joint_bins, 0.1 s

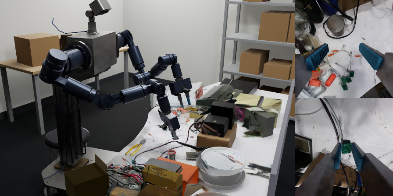R joints 149 -112 47 41 25 -80 3, 537 -96 63, 23 21 -95, -67 74 0, 20. L joints -118 -102 125 -97 -3 104 -12, 523 218 137, 35 -18 -92, -44 -90 0, 63. Camera 950 -1678 884, -32 88 -34, 94 34 0

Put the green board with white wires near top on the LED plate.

115 140 130 160 123 113 131 0 128 128 128 128 128 128 128 174
